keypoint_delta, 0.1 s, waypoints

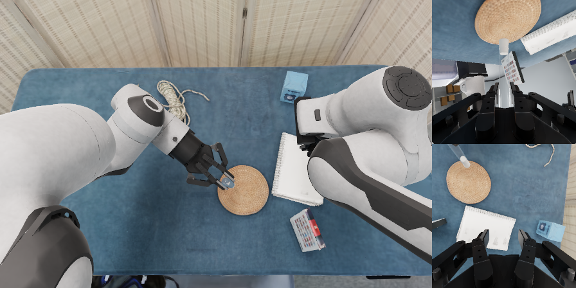R 213 641 301, -13 96 24, -3 -24 97, 52. L 15 709 205, 74 43 -51, 64 -24 73, 19. Camera 867, -1 92 40, 100 1 0

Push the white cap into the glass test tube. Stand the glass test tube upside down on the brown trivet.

R502494502495501496495498504 L524516515491498485516483509
